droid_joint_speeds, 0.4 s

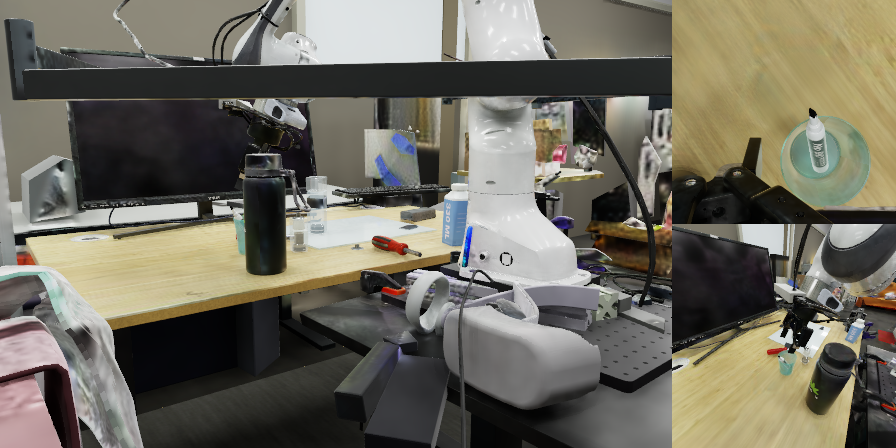R joints 46 8 -19 -140 50 164 110, 505 240 153, 26 31 -92, 77 -63 1, 87. Camera -585 776 286, 80 -58 -18, -59 -81 0

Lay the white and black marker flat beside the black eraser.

[-0.08, 0.09, 0.02, 0.11, 0.15, -0.19, -0.49, 0.25]
